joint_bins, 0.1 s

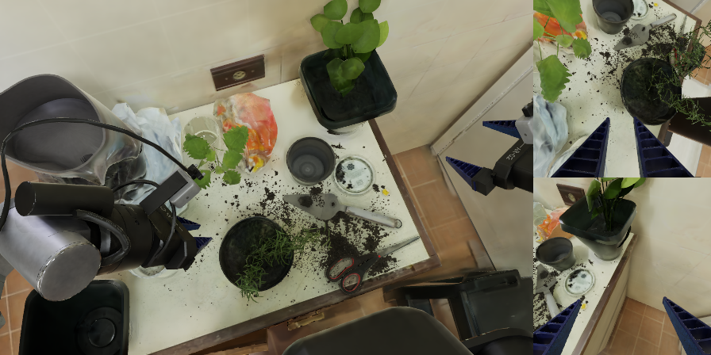R joints 38 -66 -59 -124 -106 57 -114, 343 -409 187, 76 32 -57, 40 -92 2, 103. L joints 72 132 94 -117 129 56 105, 334 98 181, 6 -55 -83, -89 -41 21, 32. Camera 179 33 840, 31 -10 -95, -31 -95 0

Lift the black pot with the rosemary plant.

128 128 128 128 128 128 128 255 132 134 126 128 122 121 125 77
